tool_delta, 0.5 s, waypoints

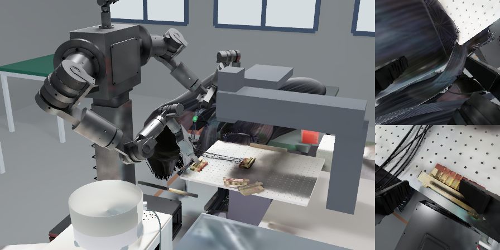R 46 860 1885, 53 84 15, 11 10 -99, 80. L 268 716 2259, 0 100 1, -89 0 -45, 96. Camera 899, 0 34 94, 100 0 0

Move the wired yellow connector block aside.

R517520473527489438501
